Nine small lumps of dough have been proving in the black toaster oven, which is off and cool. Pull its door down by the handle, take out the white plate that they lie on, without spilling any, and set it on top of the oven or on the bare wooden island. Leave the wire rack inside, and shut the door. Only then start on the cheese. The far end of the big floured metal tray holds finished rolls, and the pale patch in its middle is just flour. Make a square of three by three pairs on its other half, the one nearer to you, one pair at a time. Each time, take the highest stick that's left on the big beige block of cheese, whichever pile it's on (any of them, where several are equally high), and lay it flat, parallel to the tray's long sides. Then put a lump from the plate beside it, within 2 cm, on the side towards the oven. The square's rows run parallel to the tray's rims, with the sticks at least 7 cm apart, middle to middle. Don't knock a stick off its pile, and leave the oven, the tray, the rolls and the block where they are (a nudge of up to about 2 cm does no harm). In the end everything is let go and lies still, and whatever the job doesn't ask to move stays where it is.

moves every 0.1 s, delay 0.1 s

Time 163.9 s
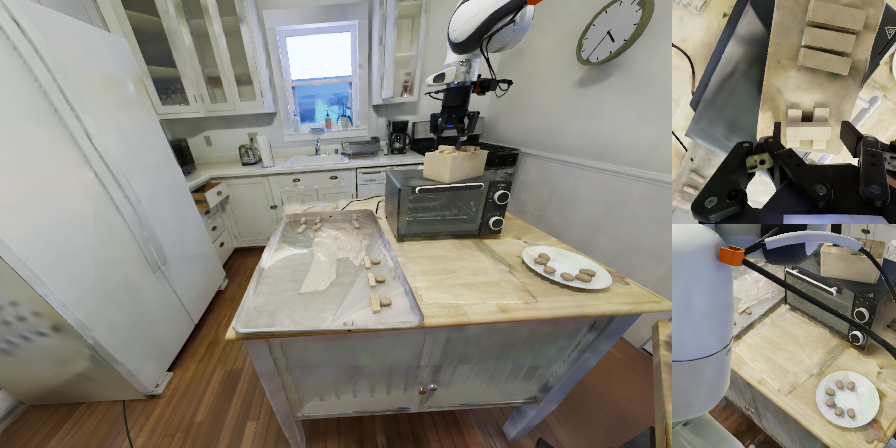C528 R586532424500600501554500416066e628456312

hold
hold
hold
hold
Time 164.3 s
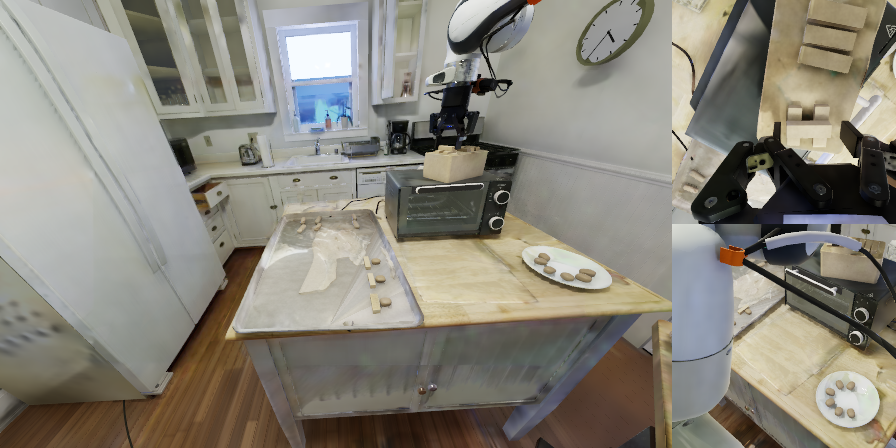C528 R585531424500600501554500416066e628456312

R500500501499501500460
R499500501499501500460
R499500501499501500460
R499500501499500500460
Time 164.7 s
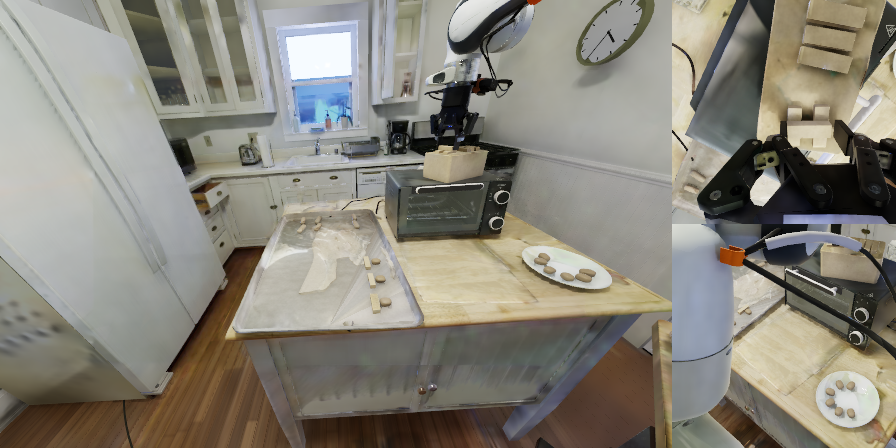C528 R585531424500600501553500415047e628456312

R499500501499500500460
R499500501499500500460
R499500501499500500460
hold
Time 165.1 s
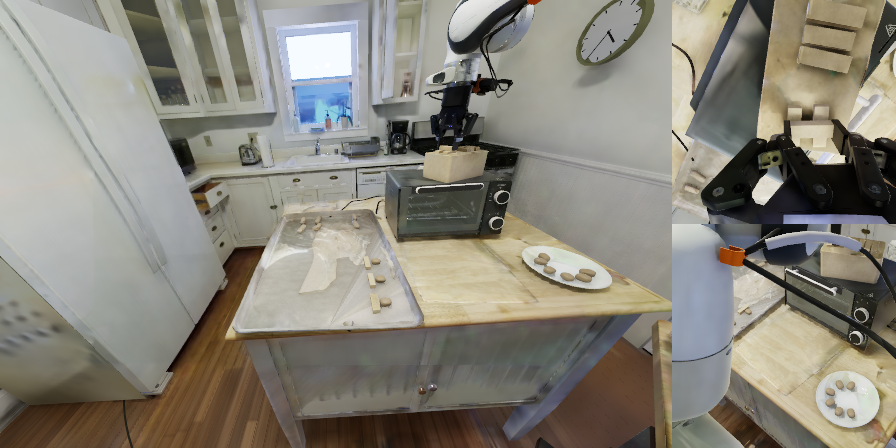C528 R585531424500600500553500415047e628456312

hold
hold
hold
hold
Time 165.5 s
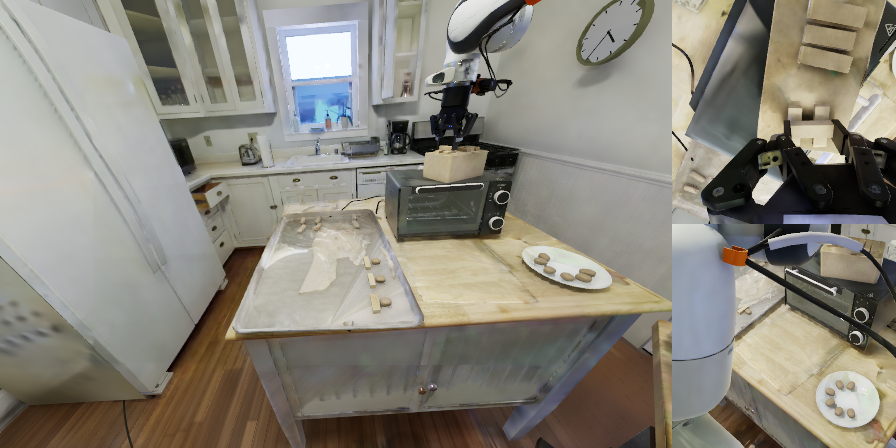C528 R585531425500600500553500415047e628456313

hold
hold
hold
R500486499
R499471498
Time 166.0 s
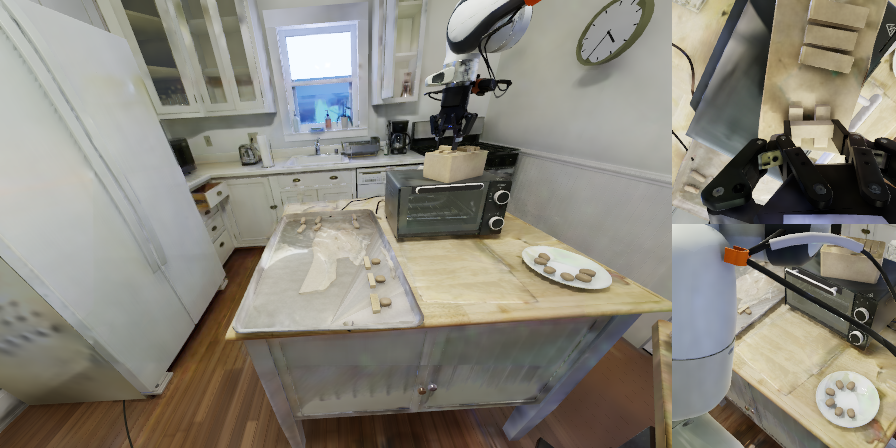C528 R585531425500600499553500415047e628457313

R493466489
R487467480501501500490
R480480468501503500490
R477490460501504499490
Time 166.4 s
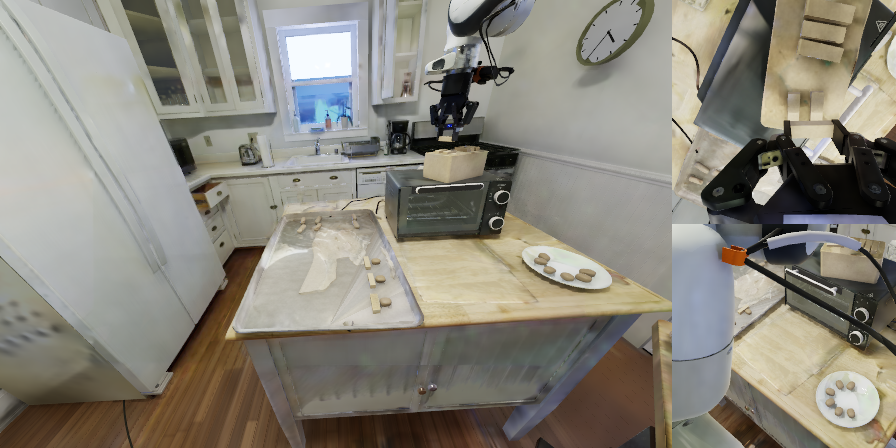C528 R581522422499600500552500415047e628455311

R477501455500505498490
R478508453501506498490
R479513455501506499490
R480515457502506499490
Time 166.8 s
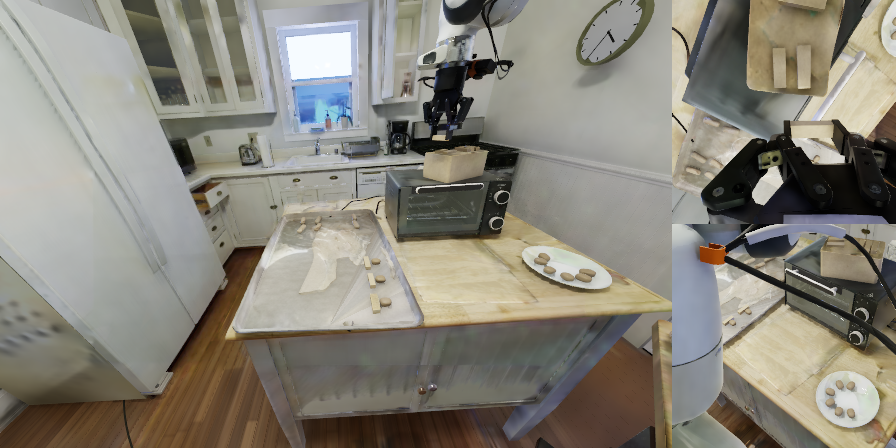C528 R571523410499600498548498413047e626452305

R481517459503506499490
R480519460503506499490
R480521461503506499490
R479522463503506499490
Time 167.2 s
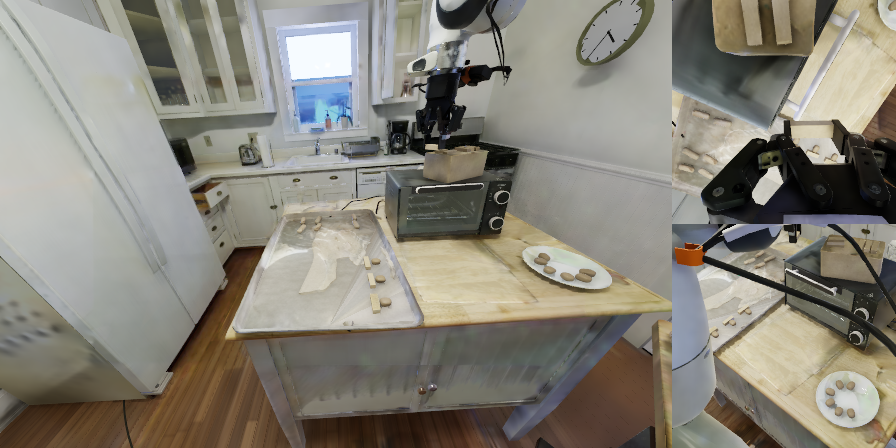C528 R562528400500600497544498410047e625449299

R479524465503506500490
R479525466503506500490
R480526468503506500490
R480526469503506500490
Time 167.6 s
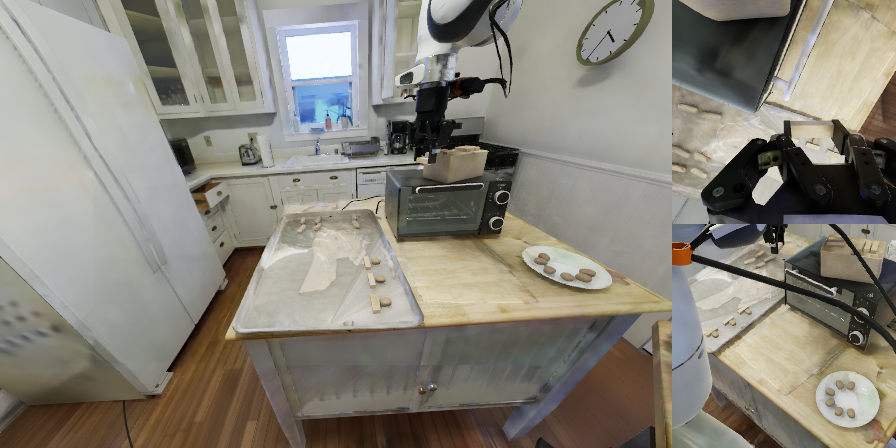C528 R553535390500600497539497408047e623448296

R480526469504506500490
R480526470504506500490
R480526470504506499490
R480526471504506499490
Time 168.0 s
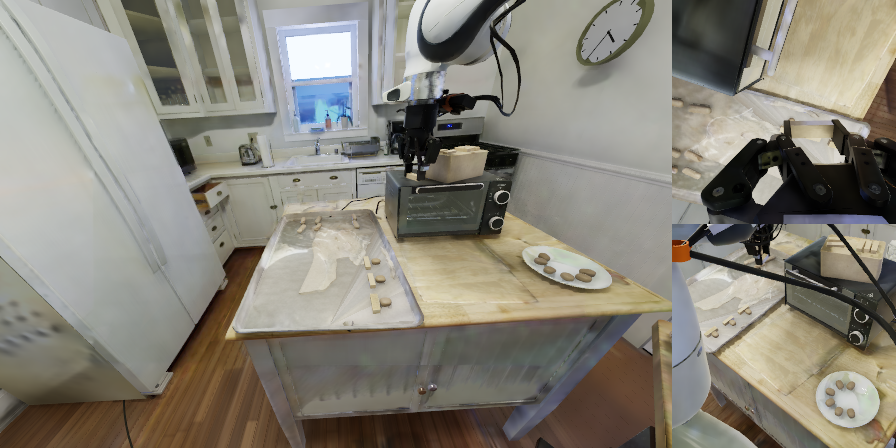C528 R544544382499600497533497406047e621448295

R480526472504506499490
R479527474504505499490
R479529476504505499490
R478530477504505499490
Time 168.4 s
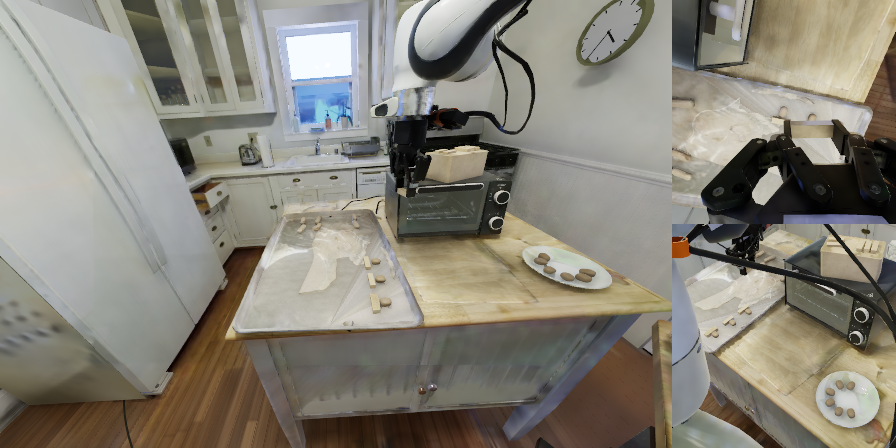C528 R537550373499600496527497404047e619448294

R478531478504504498490
R478531479505504498490
R477531479505504499490
R476530479505504499490
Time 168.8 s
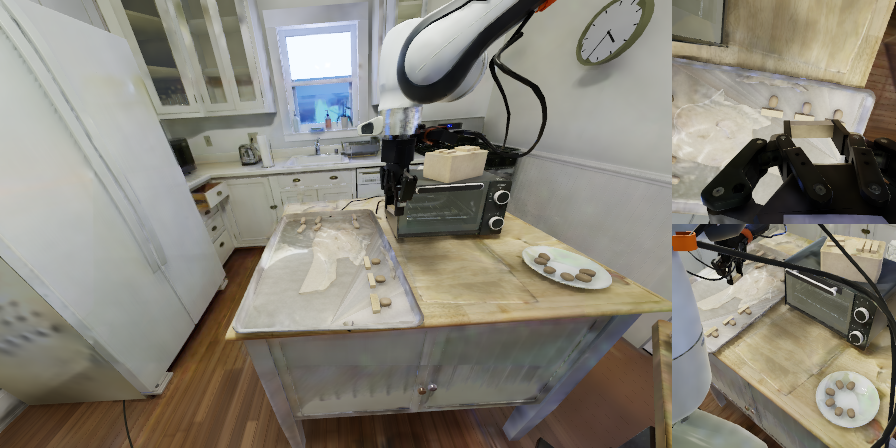C528 R527559364499600496521496402047e615450296

R476530478504504499490
R476530478504504499490
R475530479504504499490
R475530479504504499490
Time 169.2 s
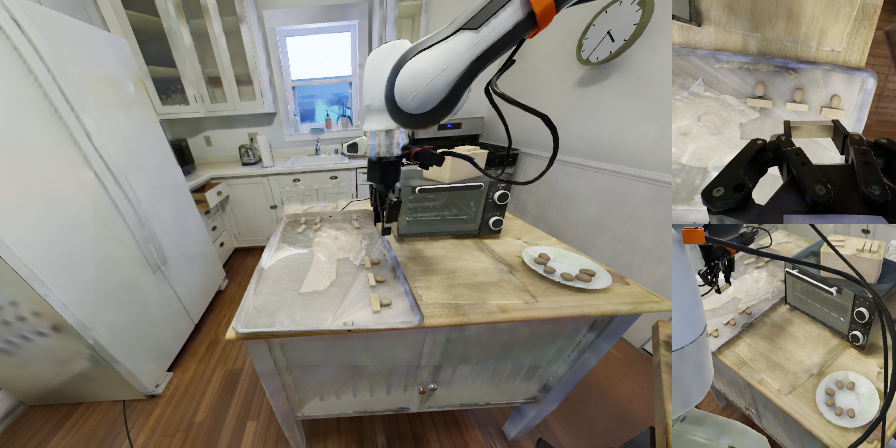C528 R519568355500600496515496401047e611453298

R474530479504504499490
R473529480505504500490
R472529481505504500490
R472528482504504500490
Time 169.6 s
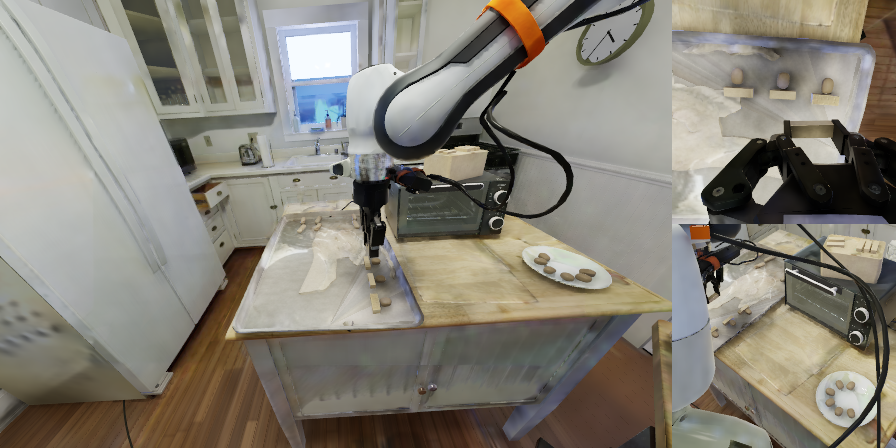C528 R511576347500600497510497401047e605456300

R471528482504504500490
R471529484504504500490
R472532486504503500490
R474535487504503500490
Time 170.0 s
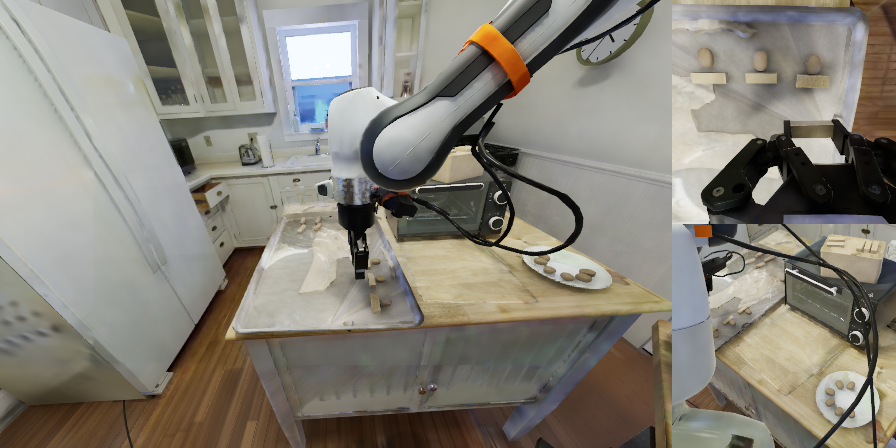C528 R502584338500600496504496400047e599461302

R478537492504501500490
R483536496504500500490
R488533500505499500490
R492522504505499501490
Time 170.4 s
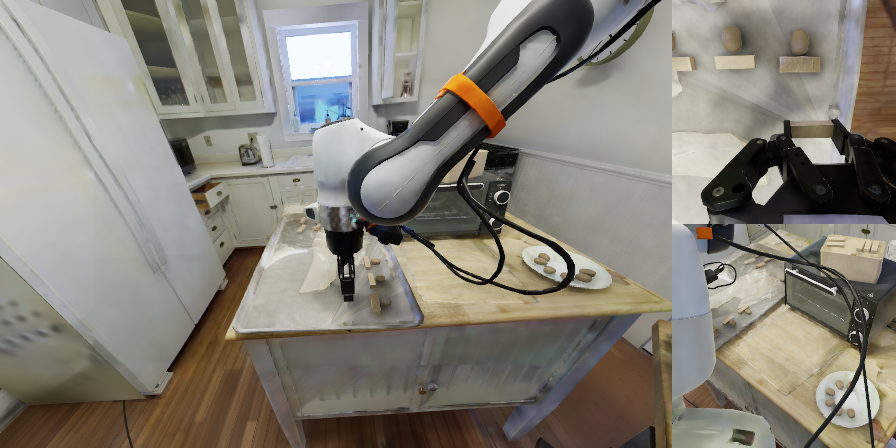C528 R497595333501600496502496400047e593466304

R495518506505499501490
R497514507504498501490
R498513507504498501490
R499513507504498500490
